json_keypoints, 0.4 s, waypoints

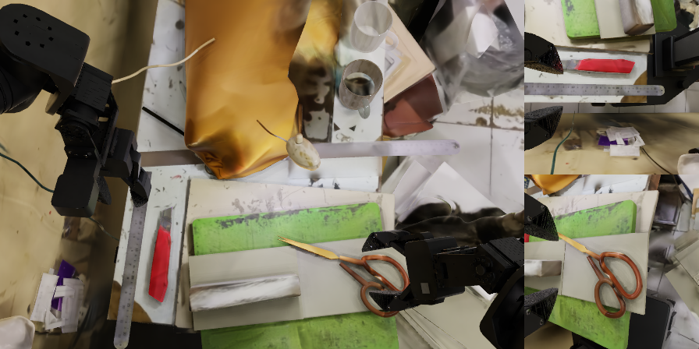R 298 -226 131, -2 47 -88, -98 -20 -8, 61. L 389 183 124, -36 1 -93, 3 100 0, 42. Camera 245 -57 1001, 23 1 -97, 6 -100 0
{"right": {"points": [300.2, -282.4, 236.3, 337.5, -217.6, 134.0, 258.1, -233.6, 127.3]}, "left": {"points": [431.5, 181.4, 236.2, 389.8, 213.6, 124.1, 387.9, 152.0, 124.1]}}

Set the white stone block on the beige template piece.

{"right": {"points": [306.8, -300.6, 238.8, 345.0, -236.3, 136.4, 265.3, -252.1, 129.3]}, "left": {"points": [431.6, 181.3, 236.1, 390.0, 213.8, 123.9, 388.2, 151.7, 123.8]}}
